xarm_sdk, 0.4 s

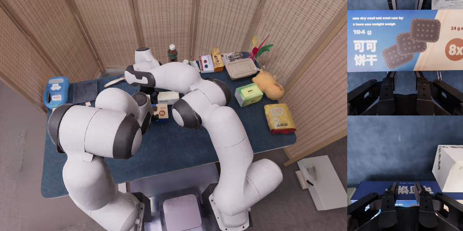R 558 107 54, -36 5 -93, -5 -100 -3, 30. L 435 116 55, 17 1 -99, -5 -100 -2, 30. Camera -83 4 1101, 46 -3 -89, -10 -99 -2
right.set_servo_cartesian([557.8, 106.6, 53.7, -178.1, 21.1, -2.5])
right.set_gripper_position(302)
left.set_servo_cartesian([434.6, 116.4, 55.4, -178.9, -9.7, -3.3])
left.set_gripper_position(295)

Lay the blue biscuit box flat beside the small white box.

right.set_servo_cartesian([564.4, 104.1, 35.2, -180.5, 22.2, -2.9])
right.set_gripper_position(299)
left.set_servo_cartesian([448.7, 114.5, 53.6, -179.9, -12.8, -2.4])
left.set_gripper_position(297)
